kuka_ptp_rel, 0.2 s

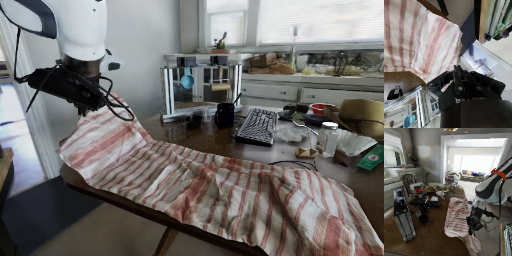R joints -109 19 105 -164 38 147 -93, 311 111 178, -9 61 -78, -80 43 43, 8. Camera 276 -529 334, 51 78 -37, 83 -55 -3

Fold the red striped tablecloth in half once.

PTP_REL {A1 -13.57, A2 6.41, A3 8.41, A4 1.19, A5 -7.01, A6 -5.31, A7 8.00}
GRIP(0.0)
